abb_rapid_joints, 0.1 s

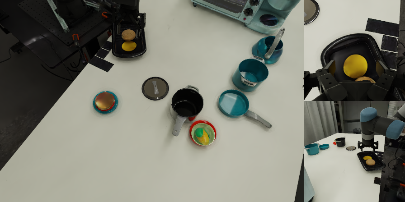R joints -182 -88 139 -154 -115 60, 408 17 78, 19 -43 -88, -91 -42 1, 78. Camera 930 -405 730, -31 33 -89, 75 66 -1
MoveAbsJ [-181.7,-87.8,139.4,-154.5,-115.2,60.4], vmax, fine, tool0;
g_MoveTo 78.3;

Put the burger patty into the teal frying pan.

MoveAbsJ [-192.3,-88.8,138.3,-157.0,-107.6,40.0], vmax, fine, tool0;
g_MoveTo 78.2;
